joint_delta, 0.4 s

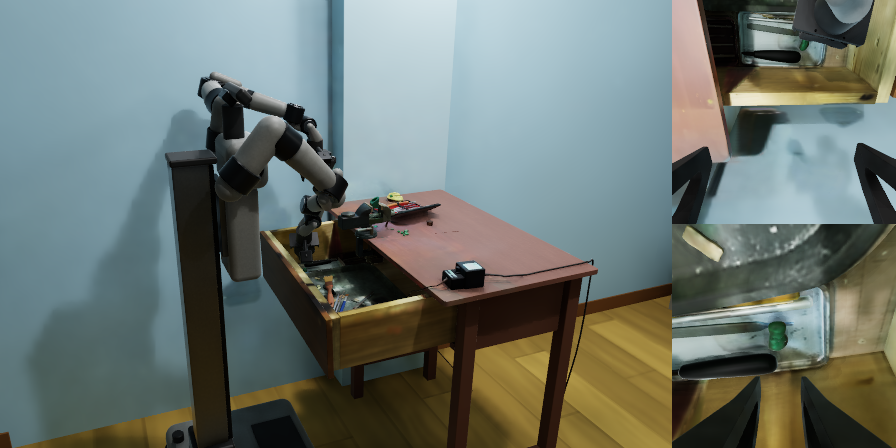R joints -47 -14 -98 -70 -111 -40 -18, 265 240 -123, 11 39 -92, -97 24 -1, 25. L joints -84 87 -81 -128 6 30 -71, 327 278 160, 0 0 -100, -100 -1 0, 89. Camera -359 -1634 722, 35 87 -34, 93 -37 0

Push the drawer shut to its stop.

R330620493271651499420501
